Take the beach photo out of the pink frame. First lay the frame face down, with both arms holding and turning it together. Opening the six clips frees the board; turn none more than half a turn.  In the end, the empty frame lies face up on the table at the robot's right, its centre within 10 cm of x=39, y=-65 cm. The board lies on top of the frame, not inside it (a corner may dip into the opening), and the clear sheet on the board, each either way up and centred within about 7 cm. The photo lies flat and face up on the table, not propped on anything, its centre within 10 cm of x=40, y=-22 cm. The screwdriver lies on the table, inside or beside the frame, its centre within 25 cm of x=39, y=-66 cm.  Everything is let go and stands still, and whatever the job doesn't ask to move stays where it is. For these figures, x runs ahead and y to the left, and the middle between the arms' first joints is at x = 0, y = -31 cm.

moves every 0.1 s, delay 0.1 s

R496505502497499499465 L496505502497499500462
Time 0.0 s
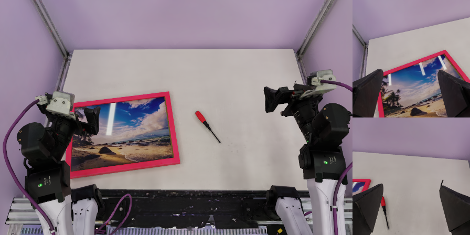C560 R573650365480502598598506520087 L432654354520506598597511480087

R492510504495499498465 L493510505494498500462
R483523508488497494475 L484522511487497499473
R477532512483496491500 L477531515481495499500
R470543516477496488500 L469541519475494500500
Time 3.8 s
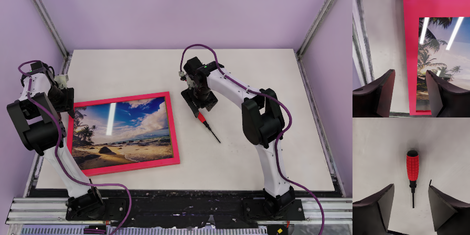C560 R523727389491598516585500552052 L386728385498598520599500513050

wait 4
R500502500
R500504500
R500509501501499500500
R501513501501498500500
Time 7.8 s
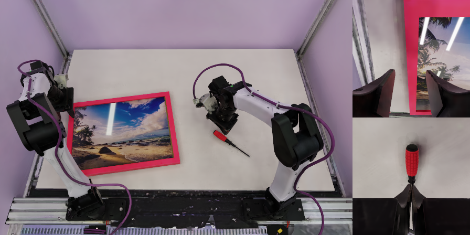C560 R546727364488599506557503582000 L386727385497598520599500513050

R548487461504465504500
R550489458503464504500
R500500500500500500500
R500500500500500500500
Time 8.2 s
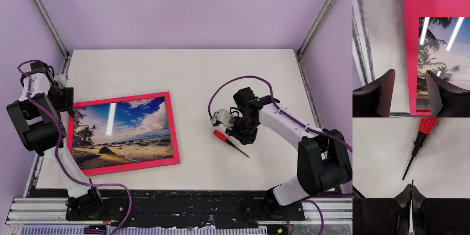C560 R561725353483598505532501595000 L386727385497598520599500513050

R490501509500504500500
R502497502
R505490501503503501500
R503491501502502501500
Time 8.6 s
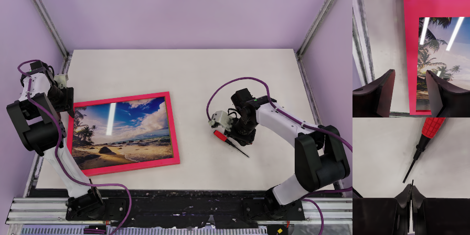C560 R559727353483599502532503595000 L386727385497598520599500513050

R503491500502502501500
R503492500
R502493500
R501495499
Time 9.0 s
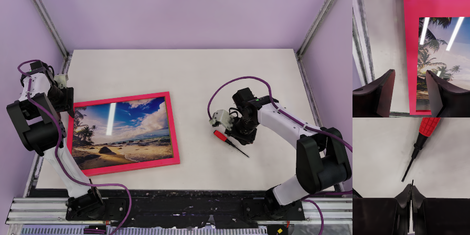C560 R559726354483598505533501595000 L386727385497598520599500513050

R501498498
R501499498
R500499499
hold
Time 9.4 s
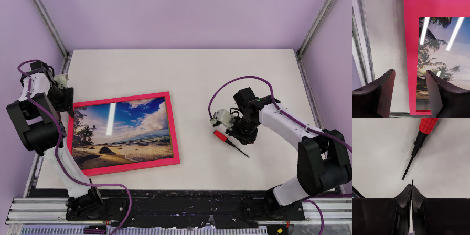C560 R560725354483598505533501594000 L386727385497598520599500513050

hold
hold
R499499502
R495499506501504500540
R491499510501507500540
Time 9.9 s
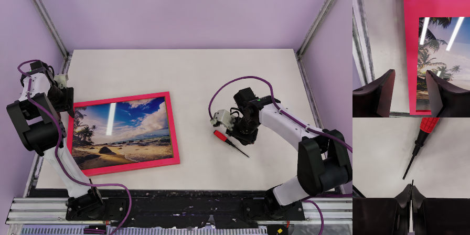C560 R560725353483598504533502594006 L386727385497598520599500513050

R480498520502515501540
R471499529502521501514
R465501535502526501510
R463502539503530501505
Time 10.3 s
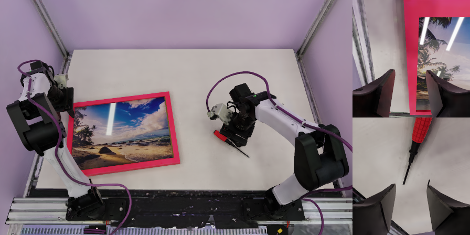C560 R555724358482598506545502590049 L386727385497598520599500513050

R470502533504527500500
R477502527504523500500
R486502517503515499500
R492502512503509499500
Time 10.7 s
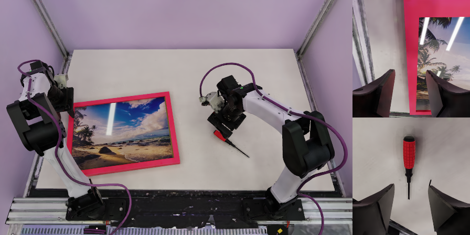C560 R546724366484598512565502576052 L386727385497598520599500513050

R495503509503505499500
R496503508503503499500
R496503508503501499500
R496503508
